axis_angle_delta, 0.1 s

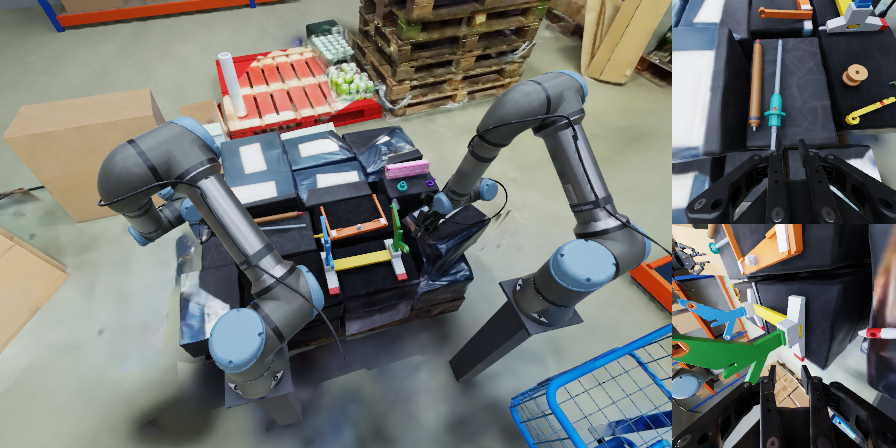R 390 -212 97, -45 74 -50, -12 -61 -78, 41. L 607 506 66, -1 -44 -90, -100 3 0, 28. Camera -264 245 1146, 59 -12 -79, -22 -98 -1

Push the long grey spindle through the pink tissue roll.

right position: 0.0 0.0 0.0
left position: 0.8 0.4 0.0; rotation: -0.03 0.11 -0.99 0.3; gripper: 2.8
